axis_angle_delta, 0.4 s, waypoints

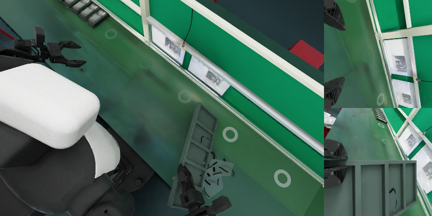R 199 -328 232, 46 67 -58, 23 -72 -65, 12. L 275 433 259, 76 -33 -56, -40 -92 0, 92. Camera 187 -214 968, 20 19 -96, 68 -74 0

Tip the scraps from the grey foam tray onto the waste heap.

right position: -0.5 -2.5 -0.5; rotation: 0.66 0.21 -0.72 6.8; gripper: 0.0
